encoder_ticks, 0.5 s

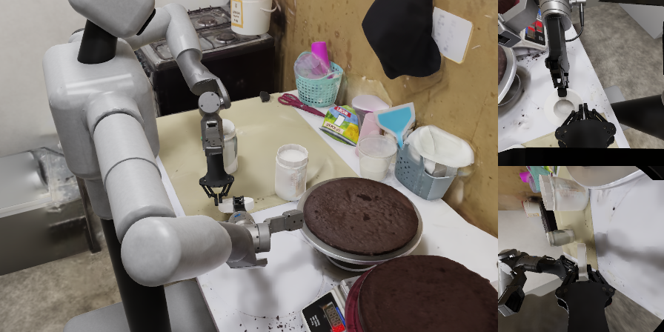R joints 28 95 -75 -123 129 28 17, 248 -154 121, 22 84 -50, -12 -48 -87, 20. L joints -87 30 113 -118 -65 24 -15, 217 -103 109, -18 -68 -71, -97 26 0, 3. Camera -55 -967 930, 30 73 -61, 92 -38 0
2369,3124,1200,647,3511,2366,2240,20,1059,2394,3335,701,1312,2322,1879,3

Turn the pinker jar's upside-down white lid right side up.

2369,3124,1200,647,3511,2366,2240,14,1061,2395,3334,703,1310,2322,1880,24
